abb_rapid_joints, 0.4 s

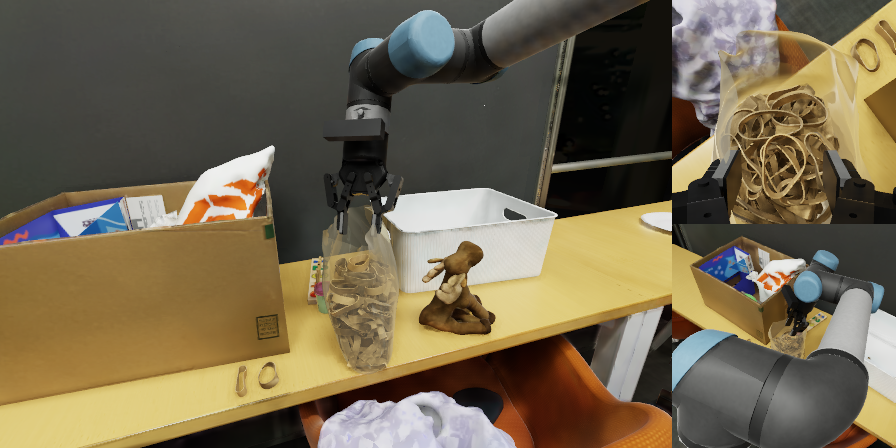R joints -186 -55 72 -91 -74 227, 668 135 225, -23 29 -93, 82 58 -2, 46. Camera 248 447 420, 79 -50 -34, -55 -84 -4
MoveAbsJ [-185.7,-54.9,71.7,-90.9,-74.2,227.1], vmax, fine, tool0;
g_MoveTo 45.8;

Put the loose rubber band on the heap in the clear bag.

MoveAbsJ [-186.3,-56.7,58.2,-75.5,-74.4,226.5], vmax, fine, tool0;
g_MoveTo 84.7;
